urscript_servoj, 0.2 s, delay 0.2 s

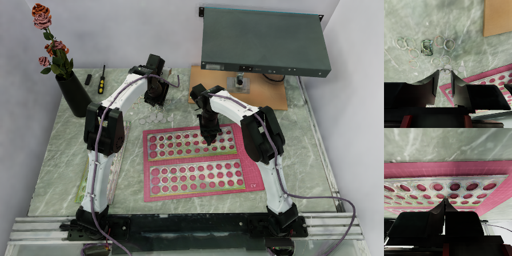R joints 31 129 102 -63 0 26, 331 -85 20, -1 0 -100, 8 -100 0, 0. L joints -20 134 118 -50 0 -3, 491 124 59, 39 -14 -91, -30 -95 2, 30. Camera -170 6 949, 52 -2 -85, -2 -100 1
servoj([0.5494, 2.2533, 1.7725, -1.1075, -0.0086, 0.4600]) # right
rq_move(255) # right
servoj([-0.3512, 2.3378, 2.0587, -0.8775, 0.0003, -0.0464]) # left
rq_move(165) # left

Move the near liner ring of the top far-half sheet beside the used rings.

servoj([0.5473, 2.2508, 1.7559, -1.0953, -0.0079, 0.4533]) # right
servoj([-0.3296, 2.4270, 2.1574, -0.7349, -0.0128, -0.0061]) # left
rq_move(197) # left
